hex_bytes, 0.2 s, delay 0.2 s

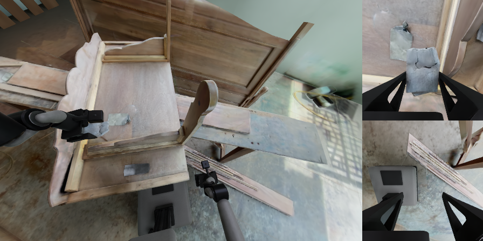R 223 763 -69, -2 98 18, 99 -1 16, 89. L -335 464 140, 17 98 6, 26 1 -97, 69. Base. Camera 586, 9 91 39, 100 -10 0

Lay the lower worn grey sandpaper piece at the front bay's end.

8008008008008008000327B89887E57DD7E9819AFC800800800
